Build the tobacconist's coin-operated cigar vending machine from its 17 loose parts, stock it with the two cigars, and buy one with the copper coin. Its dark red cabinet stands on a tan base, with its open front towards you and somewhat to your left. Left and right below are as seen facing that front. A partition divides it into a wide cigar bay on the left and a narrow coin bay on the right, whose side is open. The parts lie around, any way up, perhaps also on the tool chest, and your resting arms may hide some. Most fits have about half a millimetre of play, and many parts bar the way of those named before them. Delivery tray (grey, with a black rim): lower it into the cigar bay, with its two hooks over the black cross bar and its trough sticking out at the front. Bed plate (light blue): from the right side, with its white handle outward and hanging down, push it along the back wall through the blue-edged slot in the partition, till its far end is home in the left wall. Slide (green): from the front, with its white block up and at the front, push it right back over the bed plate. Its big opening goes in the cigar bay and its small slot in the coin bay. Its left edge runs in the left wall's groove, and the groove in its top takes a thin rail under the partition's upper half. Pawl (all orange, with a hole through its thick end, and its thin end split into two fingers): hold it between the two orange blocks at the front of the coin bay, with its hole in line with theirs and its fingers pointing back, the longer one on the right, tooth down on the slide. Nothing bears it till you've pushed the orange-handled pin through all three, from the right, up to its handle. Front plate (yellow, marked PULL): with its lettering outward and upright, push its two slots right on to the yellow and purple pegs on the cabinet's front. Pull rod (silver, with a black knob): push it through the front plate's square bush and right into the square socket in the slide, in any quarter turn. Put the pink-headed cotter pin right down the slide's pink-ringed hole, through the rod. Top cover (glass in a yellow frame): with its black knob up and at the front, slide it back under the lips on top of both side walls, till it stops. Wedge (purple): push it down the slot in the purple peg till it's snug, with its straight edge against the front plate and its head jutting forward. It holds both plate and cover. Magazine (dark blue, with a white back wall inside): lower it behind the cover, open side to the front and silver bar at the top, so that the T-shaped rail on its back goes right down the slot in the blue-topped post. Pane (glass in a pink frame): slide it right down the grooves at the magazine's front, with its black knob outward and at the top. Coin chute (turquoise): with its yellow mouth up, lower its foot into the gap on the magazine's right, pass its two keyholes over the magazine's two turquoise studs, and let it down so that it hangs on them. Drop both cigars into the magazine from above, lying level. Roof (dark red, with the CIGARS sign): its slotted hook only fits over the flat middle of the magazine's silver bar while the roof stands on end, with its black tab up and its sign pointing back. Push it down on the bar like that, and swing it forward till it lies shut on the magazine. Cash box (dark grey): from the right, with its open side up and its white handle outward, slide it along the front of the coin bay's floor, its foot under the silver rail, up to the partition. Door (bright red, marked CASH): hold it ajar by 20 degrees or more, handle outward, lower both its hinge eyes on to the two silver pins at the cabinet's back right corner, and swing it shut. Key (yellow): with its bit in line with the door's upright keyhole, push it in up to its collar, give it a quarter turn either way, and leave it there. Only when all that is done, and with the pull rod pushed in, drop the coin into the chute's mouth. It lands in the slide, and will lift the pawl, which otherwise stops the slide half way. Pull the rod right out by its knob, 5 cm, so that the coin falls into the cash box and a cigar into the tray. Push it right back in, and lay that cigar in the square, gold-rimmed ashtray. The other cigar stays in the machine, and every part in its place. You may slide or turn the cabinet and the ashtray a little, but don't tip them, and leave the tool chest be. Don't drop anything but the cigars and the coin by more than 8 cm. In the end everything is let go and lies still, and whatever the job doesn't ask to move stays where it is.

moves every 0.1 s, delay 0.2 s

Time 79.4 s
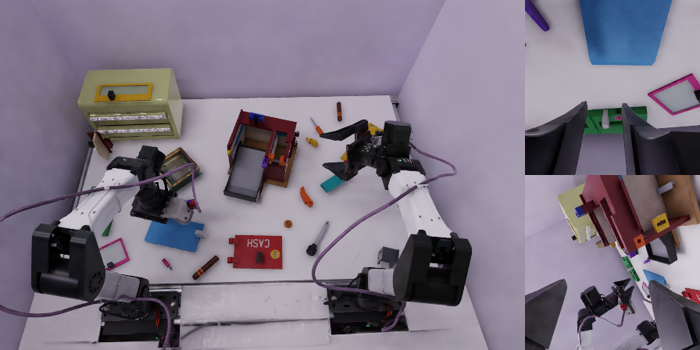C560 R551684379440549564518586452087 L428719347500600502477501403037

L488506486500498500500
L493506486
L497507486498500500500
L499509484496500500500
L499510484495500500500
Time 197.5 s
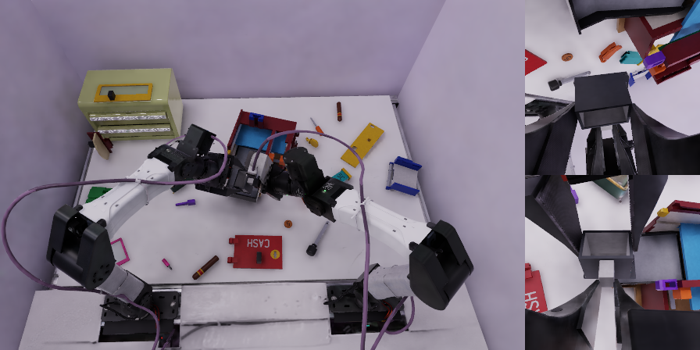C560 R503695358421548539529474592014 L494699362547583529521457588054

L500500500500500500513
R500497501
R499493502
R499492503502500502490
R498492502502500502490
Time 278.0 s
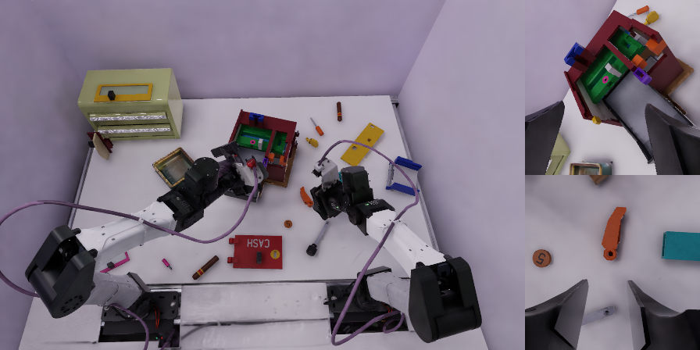C560 R551723356455571555579502562042 L499684371565523573546564439086

R502505500 L496506478526522512500
R502505500 L497507476527522512500
R502506499 L497508475527521511500
R501505499 L498508475525520510500
R501503499 L500505480521517508500
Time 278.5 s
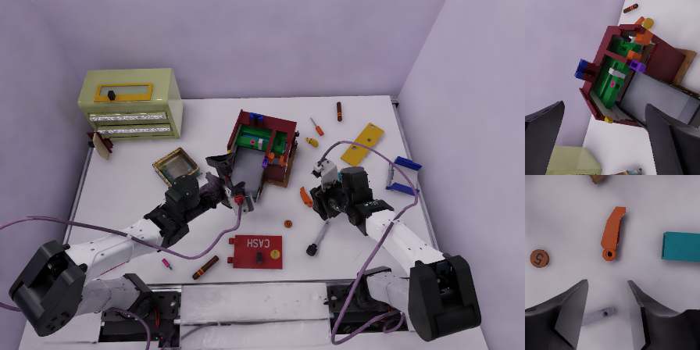C560 R551724356455570555578501562042 L495685363577514562525583451086

L499506485516513507500
L499509488511510505500
L497514490507508505500
L496517492505506505500
L496517493504505505500
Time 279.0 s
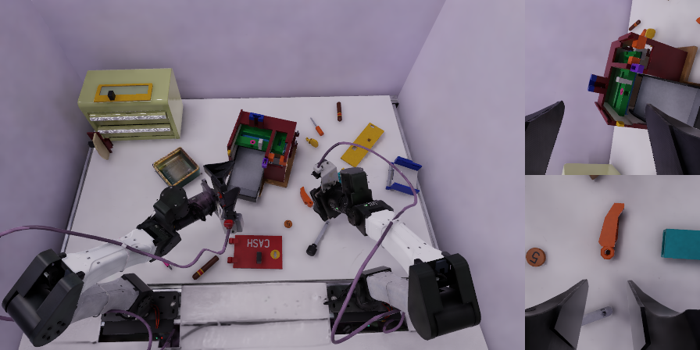C560 R552725356456571555579501562042 L494686357584508553513593465086

L496517492504505505500
L496518492503505505500
L497516494502505504500
L498514495502504503500
L500513496501504503500
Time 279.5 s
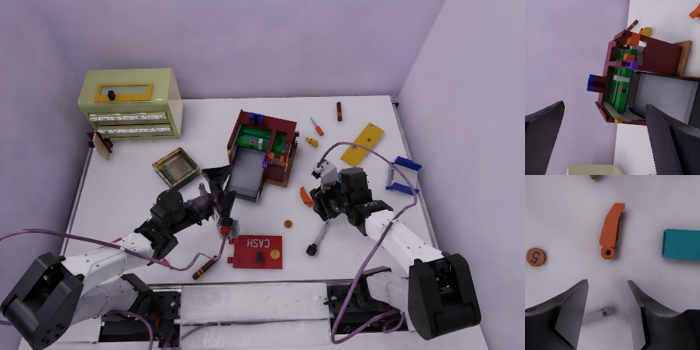C560 R552725356456571555578501562042 L492688356585509551509594468086

L500513496501503503500
L500513496500503503500
L500513496500503502500
L500512497500503502500
L501509499
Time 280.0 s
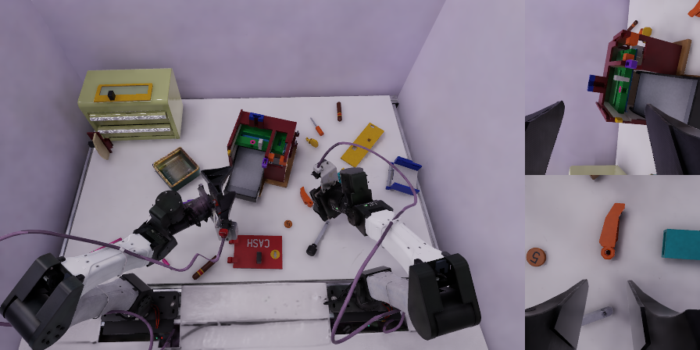C560 R552725356456571555578501562042 L492689355586509551508595469086

L501505500
L501503500
hold
hold
L499502501
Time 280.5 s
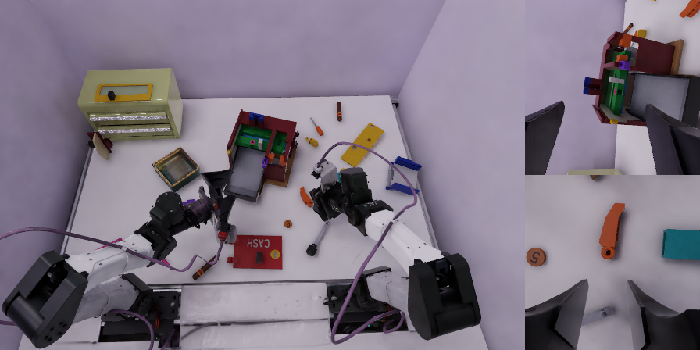C560 R552725356456571555578501562042 L492691354587510548506595470086

L499502501
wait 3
R497507504
R494513507
R491519510
R491519513
R493512514
R494507516503502501500
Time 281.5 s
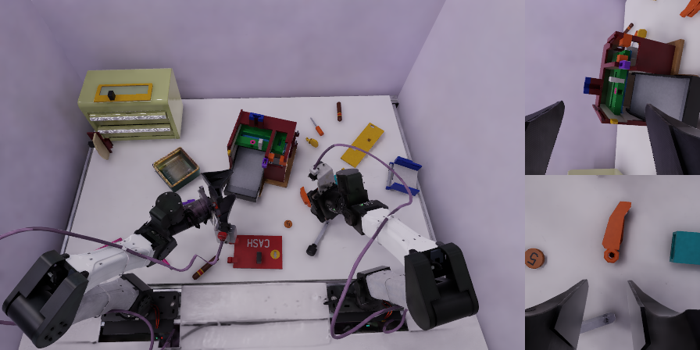C560 R550730356455573552577502564042 L492691355587510548506595470086

R495504515504502501500
R496505513503502501500
R496505512502502501500
R496505511
R496505510
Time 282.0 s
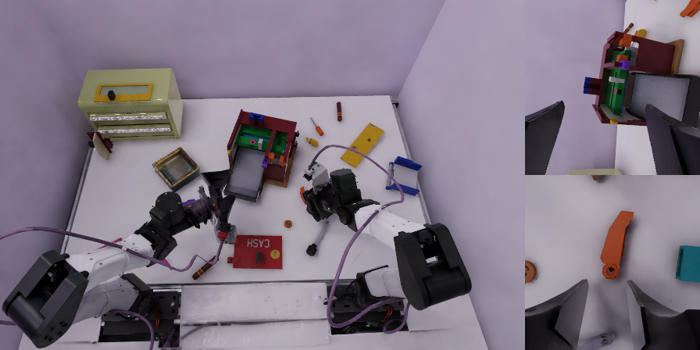C560 R548734359455572553577501564042 L492691355587510548506595470086

R496504510
R498501509
R499499508502502501500
R499498507
R500498506
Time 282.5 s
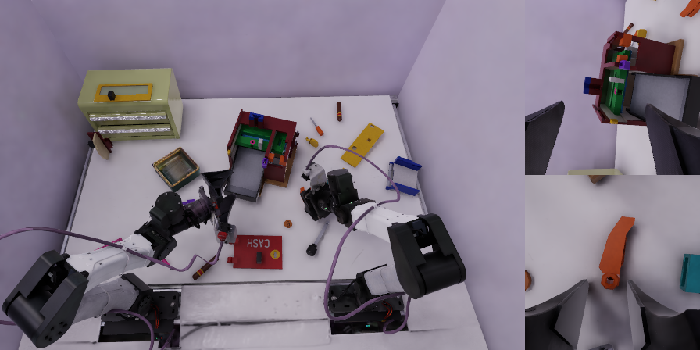C560 R547736361455572553577501564042 L492691355587510548506595470086

R500499505
R500499505
R500499504
R500500503
R500499503
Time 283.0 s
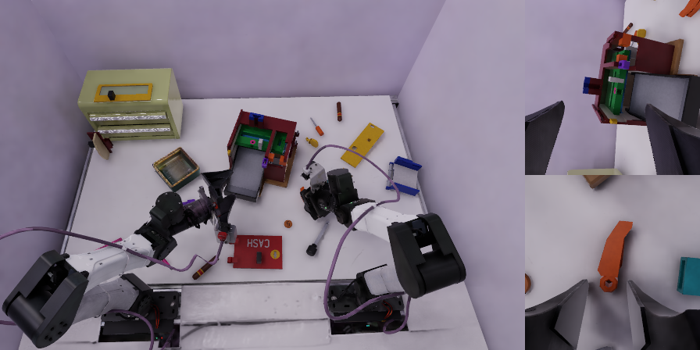C560 R547736362455572554577501564042 L492691355587510548506595469086

R500498503
R500498502
R500498502
R500498502
R500498502
R500498501
R500498501
R500498501
R500498501
R500498501
R499498501500500500460
R499499501500500500460
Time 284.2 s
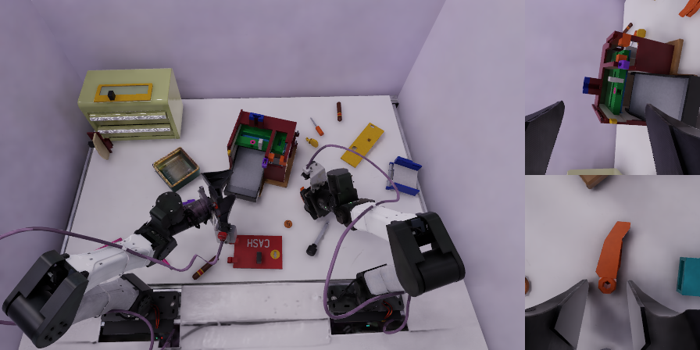C560 R547736362456571554578501563042 L492691355587510548506595469086

R500499501500500500473
R500500500500500500484
R500500499500500500484
R500500499500500500484
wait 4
R501498498499500500490 L500495502494498497460
R502496496498500499490 L499491504489495493460
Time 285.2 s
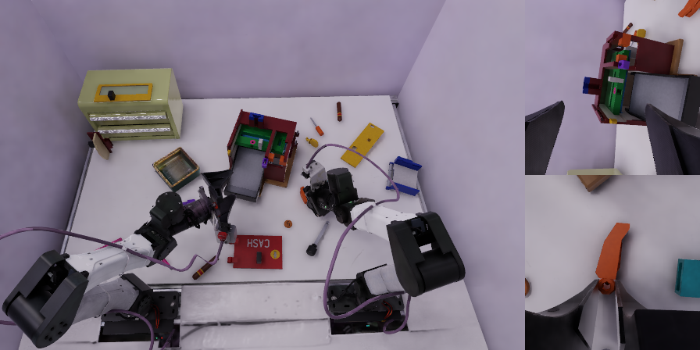C560 R547735362455571554578501563017 L492691355587510548506595469086

R502493494497500499490 L498482507484492489467
R501490493496500499490 L498469509483490484495
R499485495497500500490 L498460510483489481500
R498482497498501502490 L497461510482489481500
R493478496499501505490 L497465509480489481500
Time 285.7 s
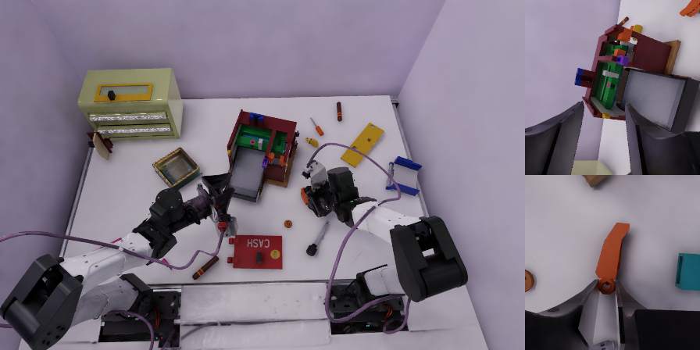C560 R547734361456573553578501563017 L490689357584511553515589457044

R488474494499500508490 L497466508479489481500
R479468490499500513490 L496466507478489480500
R470462488500498517490 L496466506478489479500
R464458487500497520490 L496469505480490481500
R463457489501496521490 L496473504482490482500
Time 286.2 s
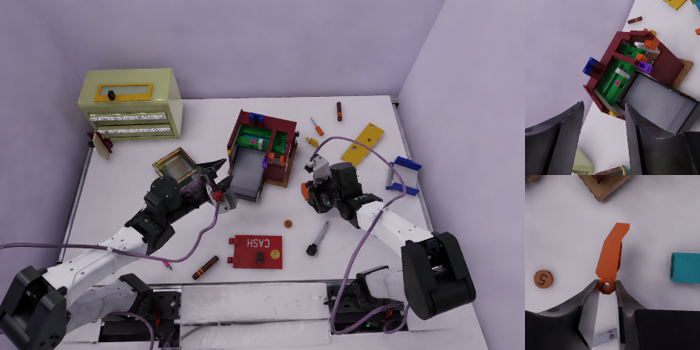C560 R544723360452568555579507561017 L489676362577507563541570442044

R464458491501496520490 L496475502483491484500
R465457494501496520490 L496476501485491485500
R465455497502496520490 L497473501486492485500
R465452500503496520490 L497472501488492485500
R471460501504496517490 L499476499491494488500
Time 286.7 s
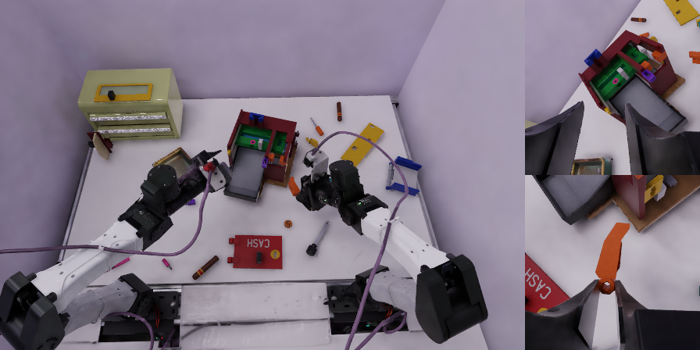C560 R533709357438556555575522562017 L487670364570509571559549436044

R471458504504496517490 L499477499491494488500
R470456507505496517490 L499477499490494488500
R467450510505496519490 L499473499489493486500
R472458509505496516490 L500475499492495488500
R473460510504496516490 L500478499492495488500
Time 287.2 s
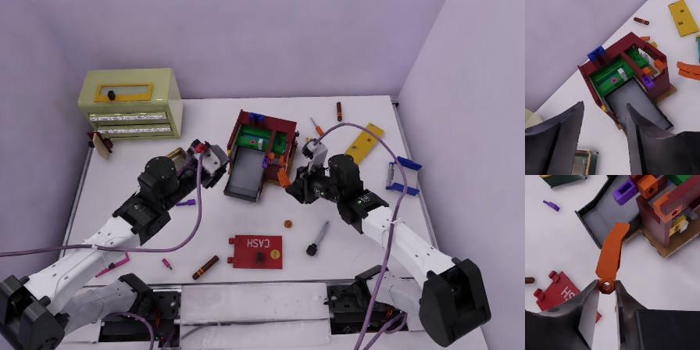C560 R525696359429543556570532564017 L485665366565510576569533436044

R473460511504496515490 L500481500490494488500
R469454513504496517490 L500478501489493487500
R475461510505496514490 L501479501492494489500
R476459511505496515490 L501481501491494489500
R476459512504496515490 L501483500490494488500
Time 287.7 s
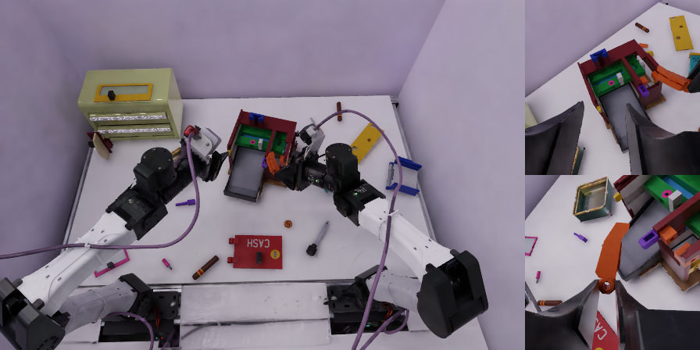C560 R517684363423529556563541565017 L484659367560511579577517439044

R472454515504496517490 L501480501489493487500
R470449517505496518490 L501477502489492486500
R470448516505496519490 L501478502488491485500
R471448516505496519490 L502480502488491485500
R470451519504496518490 L503481503486490484500
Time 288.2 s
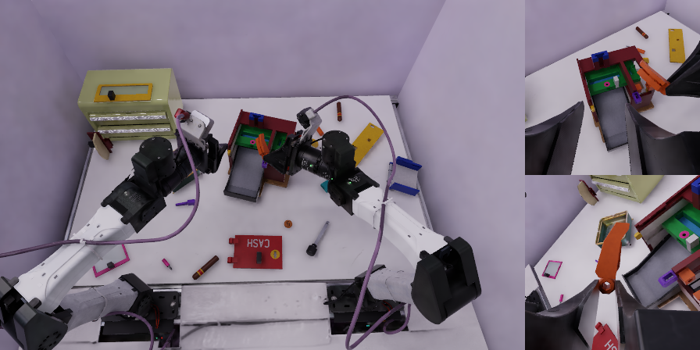C560 R509672369419516556556550566017 L483654368554514583584500445043

R470455520504496516490 L503481504485489483500
R475465515504496512490 L503484503488491486500
R483476508503496508490 L505486504487490485500
R491485501503497505490 L506488505485489484500
R494489499503497504490 L511487509484487482500
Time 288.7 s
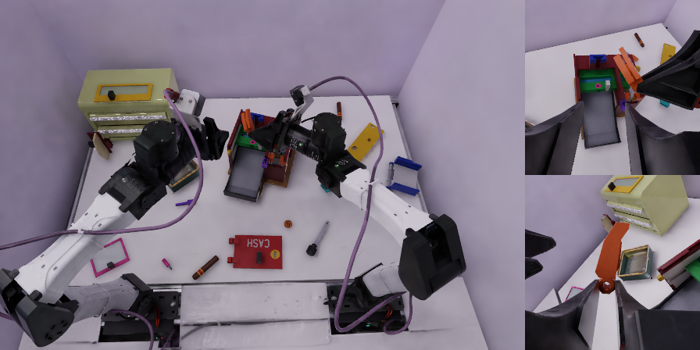C560 R501660377417503555547557568017 L483650371547520586588479457043

R494491499504497503490 L512488511483486481500
R495492499504497502490 L512494509483486482500
R495492499504498502490 L511497507484487484500
R495494499503498502490 L509498504486488486500
R496495499502499501490 L509497502489490489500
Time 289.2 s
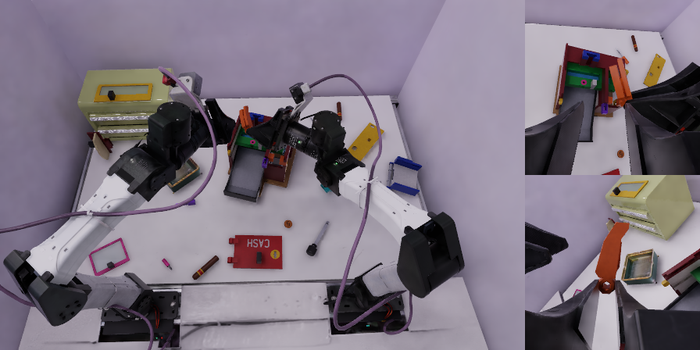C560 R500658377416501554545557568017 L487648376538528588587458475043

R498496499 L508495501492492491500
R499498500 L508494501495494492500
L509494502496495493500
L508493502497495494500
L507492501499497495500
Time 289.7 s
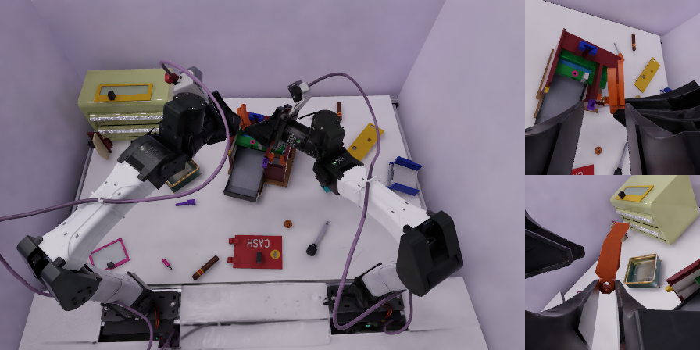C560 R499656376415498553543556571017 L490650378532537587584446492043

L505491499500498497500
L503491497
L503490497
L503490497
L503490498
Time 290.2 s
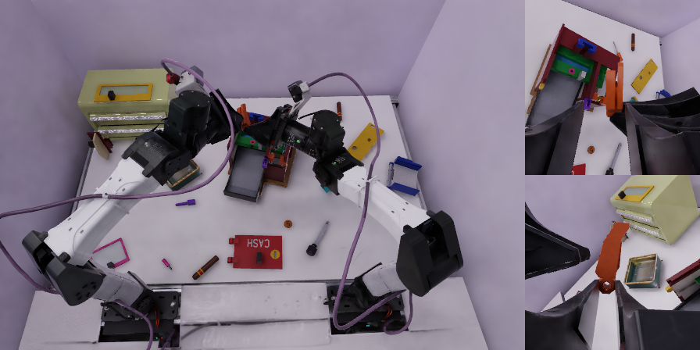C560 R499656376415498553543556571017 L491650379531538587582443496043

L503491498
L501494499
L500497500
hold
hold
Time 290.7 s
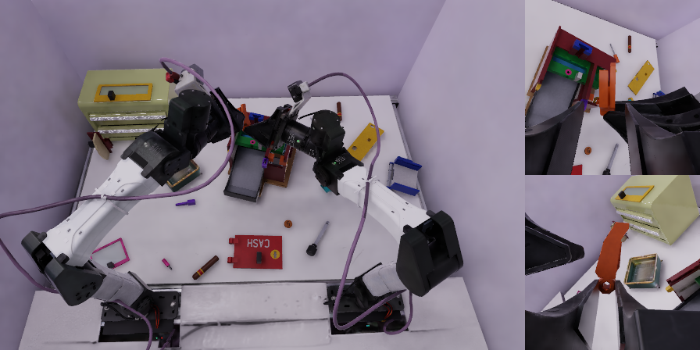C560 R499656376415498553543556571017 L492647378531536588582443495043

hold
hold
hold
hold
hold
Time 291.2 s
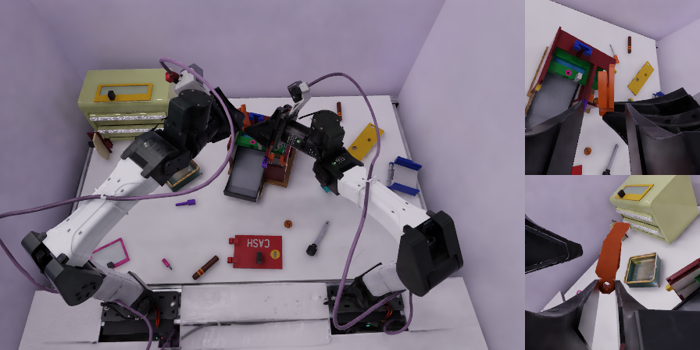C560 R499657376415499553543556570017 L492647378531536588582443495043

L503503509499499498500
L505505516499499497500
L506506519499498497500
L506506519500499497500
L503501517501499496500
L502495516503500495500
L502494514503500495500
L503494514503500496500
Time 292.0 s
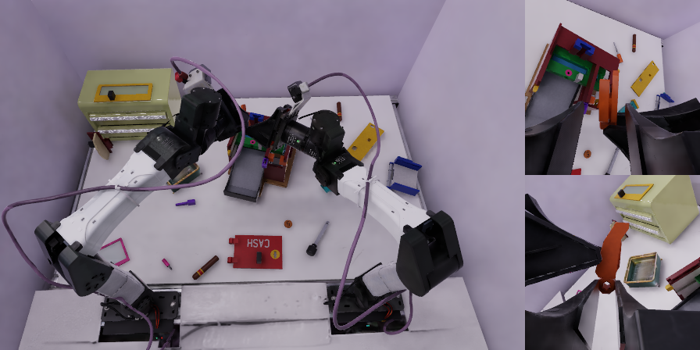C560 R499657376415499553543557570017 L494653383529540587582443499043

L503496513502501496500
L503496513502501496500
L502496512502501497500
L501494509503501497500
L501492507503501497500
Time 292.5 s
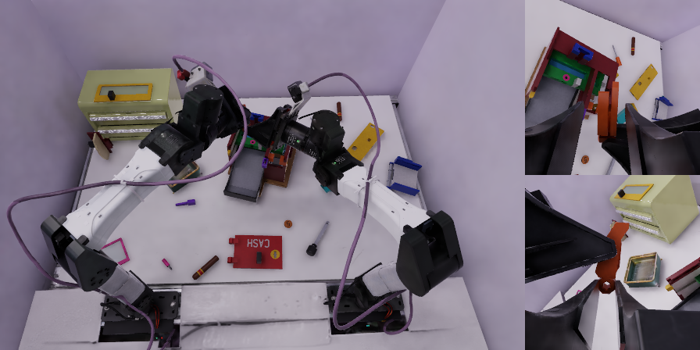C560 R499657376415499553543557570017 L495654386529540587582442499043

L500492506503500497500
L499493505502500497500
L499493505502500497500
L499494504502501497500
L500495503
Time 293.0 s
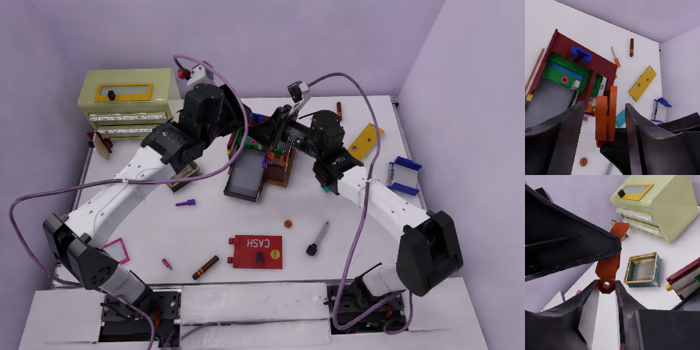C560 R499657376415499553543557570017 L495653387530538587581441498043

L501497501
hold
hold
hold
L499502499
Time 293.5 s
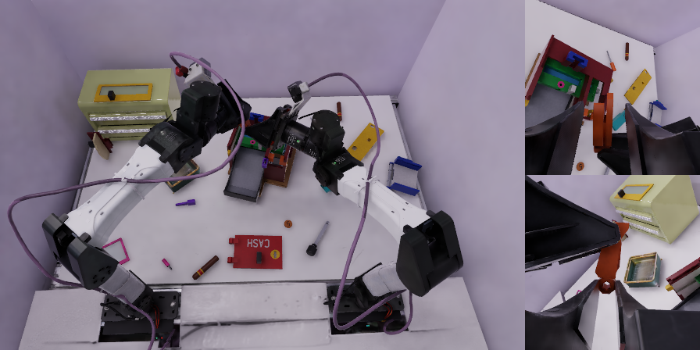C560 R499657376415499553543557570017 L495652388531536588579439497043

L499502499
L499502499
L499502499
L499502499
L499502499
L499502499
L499502499499500501460
L499502499499500501460
L499502499499500501468
L500501499500500500481
L500501499500500500481
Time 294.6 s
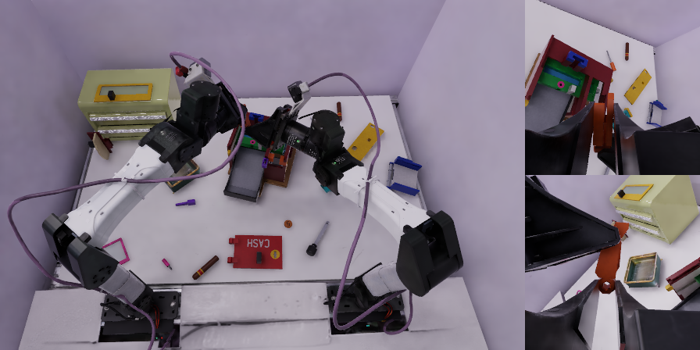C560 R499657376415499553543557570017 L495652388531536588580439497019

L500501499500500500481
hold
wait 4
R500498500501500501514
R500498500501500501514
R500498500501500501513
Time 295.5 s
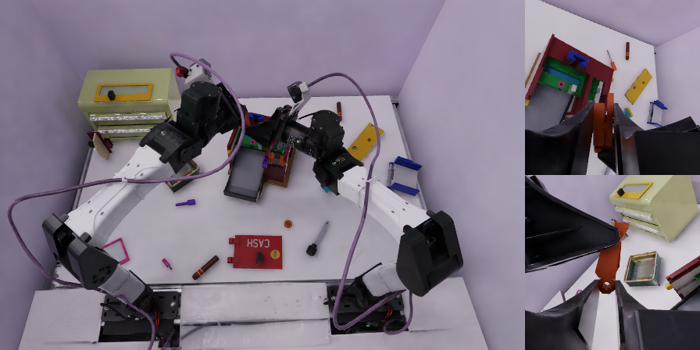C560 R499657376415500553544557570017 L495652388531536588580440497019

L500497500
R500503500 L500496500
R501504499 L500496500
R501504499 L500496500
R509504495 L500496500
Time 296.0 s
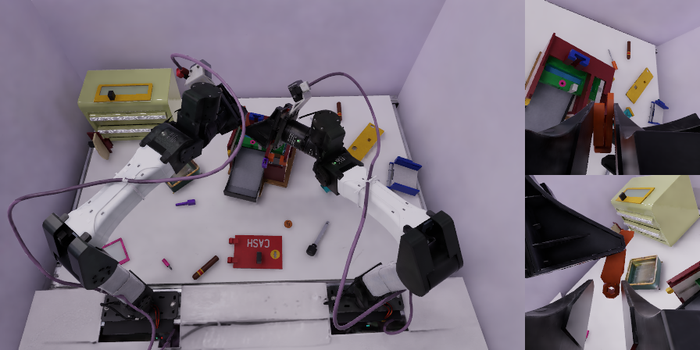C560 R499656376415498553543556571030 L495653388531537588580440497019

R516504491 L500496500
R522505488 L500496500
R519503489 L500496500
R518504492 L500497500
R515507493 L500496500
R515511493497500498500 L500496500
R515510494497500498500 L500497500
